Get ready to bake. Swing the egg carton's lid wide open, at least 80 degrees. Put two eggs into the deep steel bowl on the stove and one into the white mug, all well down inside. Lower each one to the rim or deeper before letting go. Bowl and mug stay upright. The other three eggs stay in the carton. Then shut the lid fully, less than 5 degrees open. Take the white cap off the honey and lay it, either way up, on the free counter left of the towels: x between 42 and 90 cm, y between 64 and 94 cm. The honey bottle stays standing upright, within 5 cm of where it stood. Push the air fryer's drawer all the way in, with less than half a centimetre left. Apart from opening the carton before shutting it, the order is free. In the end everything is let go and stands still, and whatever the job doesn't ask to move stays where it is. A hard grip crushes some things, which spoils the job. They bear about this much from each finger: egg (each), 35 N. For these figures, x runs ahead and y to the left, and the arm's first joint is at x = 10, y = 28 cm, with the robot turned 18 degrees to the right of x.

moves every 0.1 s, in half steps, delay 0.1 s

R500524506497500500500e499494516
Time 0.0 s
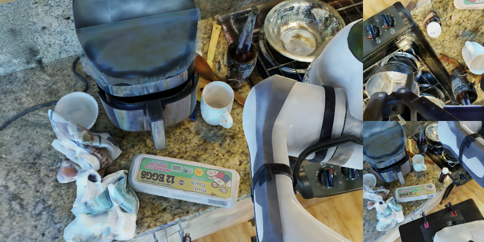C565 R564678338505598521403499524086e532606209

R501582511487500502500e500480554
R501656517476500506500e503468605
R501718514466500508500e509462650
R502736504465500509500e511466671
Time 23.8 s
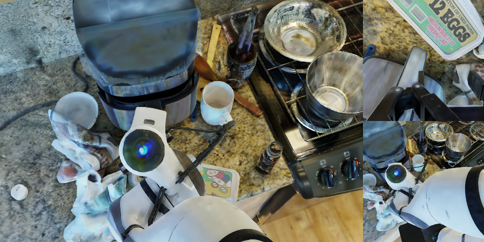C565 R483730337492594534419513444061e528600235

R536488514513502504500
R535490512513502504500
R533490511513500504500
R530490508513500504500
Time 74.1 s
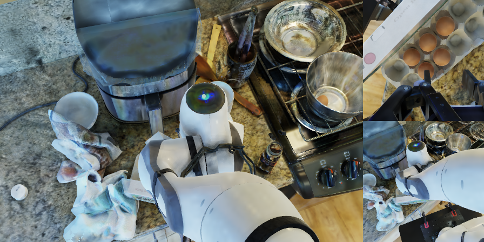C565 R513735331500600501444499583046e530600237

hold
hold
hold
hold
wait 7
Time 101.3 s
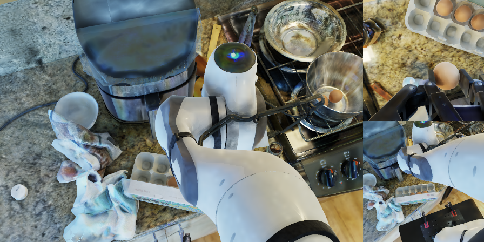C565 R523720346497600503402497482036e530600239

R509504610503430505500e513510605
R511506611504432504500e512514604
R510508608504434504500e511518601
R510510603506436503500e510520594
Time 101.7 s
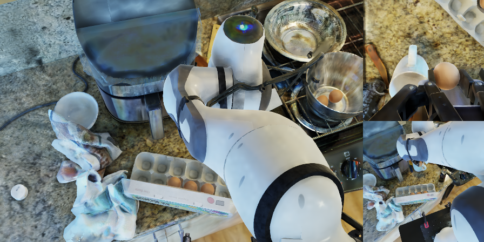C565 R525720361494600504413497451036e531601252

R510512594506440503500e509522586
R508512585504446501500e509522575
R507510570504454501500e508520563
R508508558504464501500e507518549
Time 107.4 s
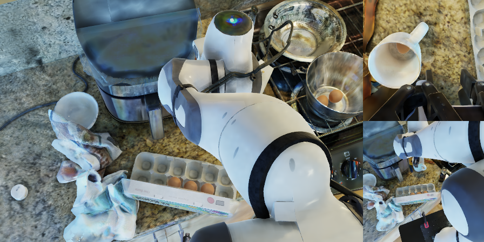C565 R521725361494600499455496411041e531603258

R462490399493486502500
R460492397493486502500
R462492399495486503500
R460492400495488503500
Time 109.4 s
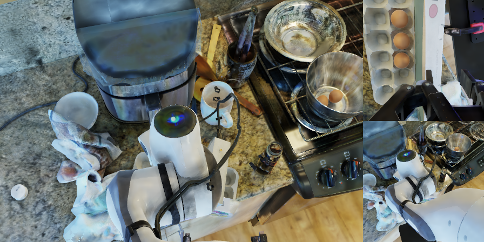C565 R500727307498599489480489403041e531604214

R483498471
R483496471
R483496474497498503500
R486494480
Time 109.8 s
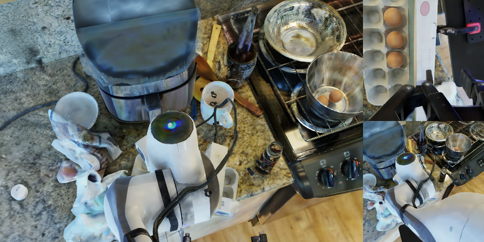C565 R499728304498599488481488403041e532604213

R486492485
R488492489
R490492491
R490494491
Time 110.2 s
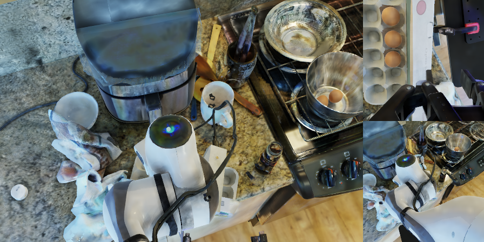C565 R499728303499599488482488402041e532605211

R490494491
R491494492
R494494497
R497494500
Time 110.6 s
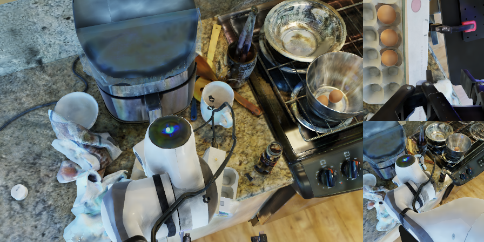C565 R498728302498599487481487403041e532605211

R500496503
R500498503
R500498503
R500500503
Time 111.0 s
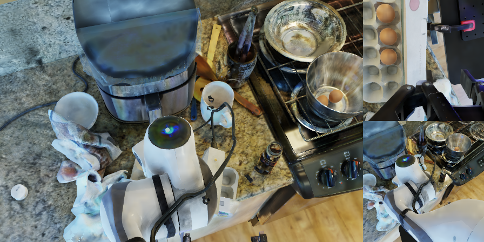C565 R497727302497599487482487403041e532606210

R502500504
hold
hold
hold
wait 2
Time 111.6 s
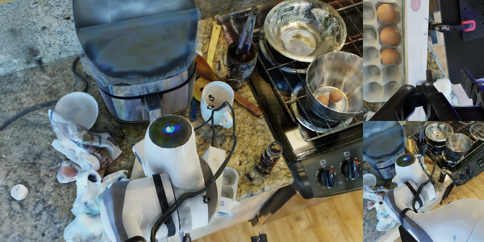C565 R498727302497599487482487403041e532605210

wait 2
R503522500499498499509
R507544501499498499509
R507546504500498500506
R508546509
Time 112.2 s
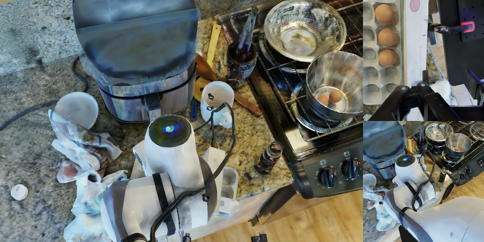C565 R498729301498599486482485403050e532605212

R509534529506500500500
R511522548511500499500
R514516569515500498500
R517516583520498496500
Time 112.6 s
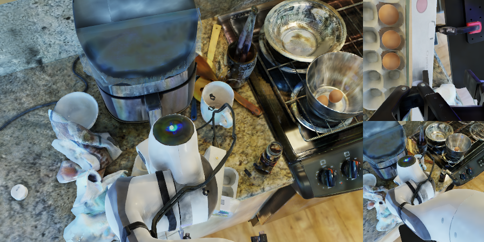C565 R499733305497599487482486403050e530603218

R518524591518498495500
R518528594518498495500
R518534594515498495500
R515540594511498497500
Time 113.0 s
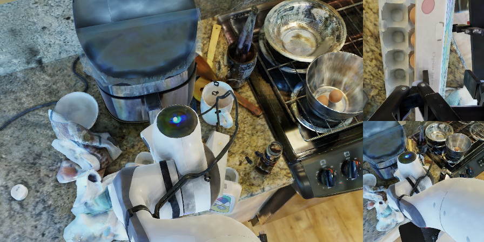C565 R501734317498600496482495402050e528602226

R512546591505498497500
R509550589
R504540568
R501544559
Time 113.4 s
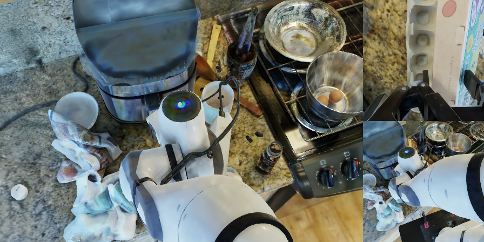C565 R504739329500600498482498402050e526601240

R500544551
R498538541
R499536534
R499534528
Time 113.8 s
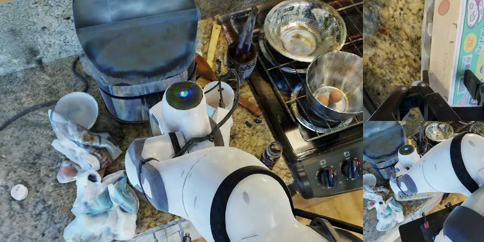C565 R505744335499600497483497401050e527601251

R497530524
R498528520
R498526517506502500500
R498524517506502500500
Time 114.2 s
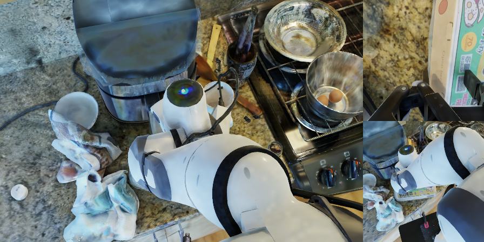C565 R505747338499600497484497401050e527602257

R499524516507502498500
R499524513505502497500
R499522513505502497500
R499516510
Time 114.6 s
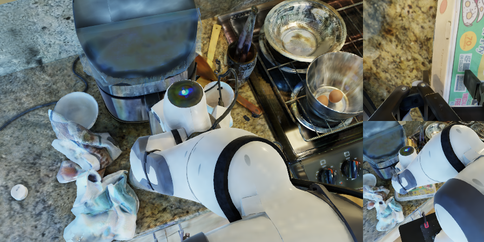C565 R505750339499600497484497401050e527603260

R499510507
R497510506
R499510504
R499510504
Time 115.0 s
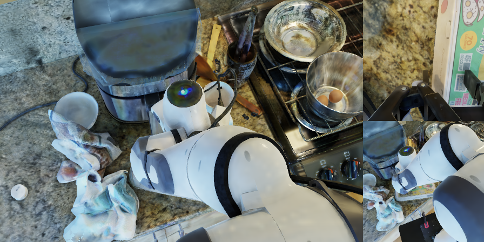C565 R505750340500600497484497401050e528604261

R499510504
R497510500
R499510499
R497510497
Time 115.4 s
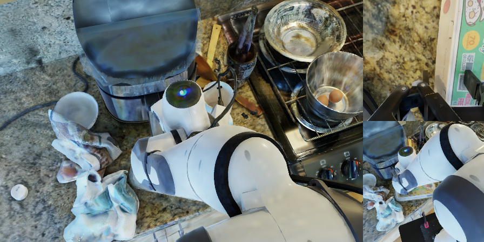C565 R505750341500600499483499401050e528604261

R498480496501502501536
R497448495501502501536
R495420485501500501533
R494392473500500500524
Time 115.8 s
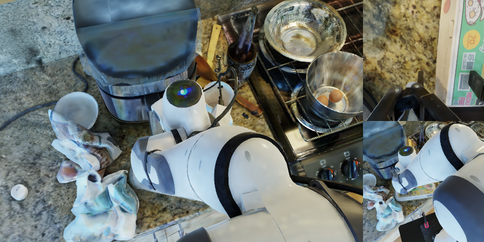C565 R505749341500600499482499402066e527603260

R492378461500498500516
R489372452501496499507
R489404455
R491438462
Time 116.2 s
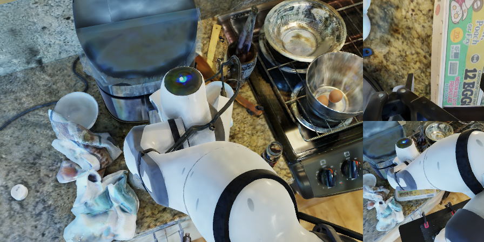C565 R505735340501600499481499402086e527601248

R494468468
R495488469
R494494473
R494492476
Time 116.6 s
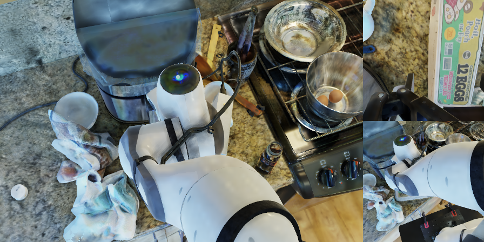C565 R505730338501600500481500402086e526600241

R496490480
R496488486
R500492492
R501496496
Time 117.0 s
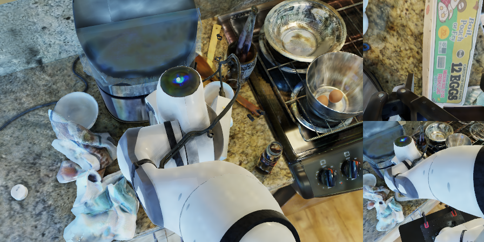C565 R504730335501600499483499401086e526600239

hold
hold
R500502503
R499502504
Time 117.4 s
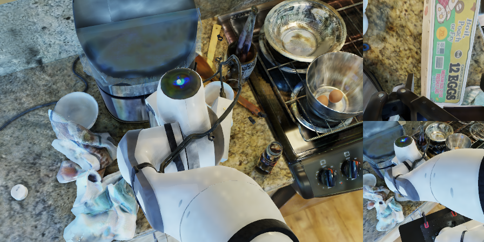C565 R505729335501600499483500401086e527600237

R497502503
R497502503
R497502503
R497502503
R497502503
R497502503
R499502504
R499502504
R499500504
R499500504
R499500504
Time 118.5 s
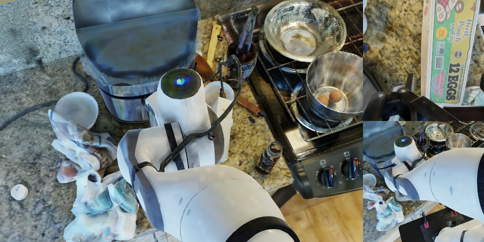C565 R504729335500600499483499401086e527600237

hold
hold
hold
hold
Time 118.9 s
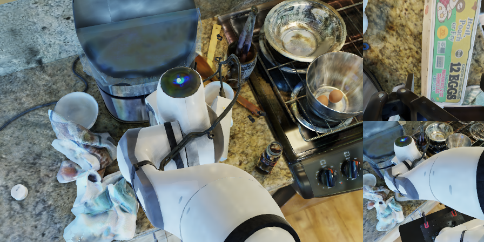C565 R504729335500600499483499401086e527600238

hold
hold
hold
hold
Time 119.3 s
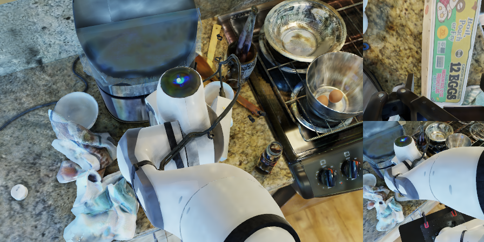C565 R504729335500600499483499401086e527600238

hold
hold
hold
hold
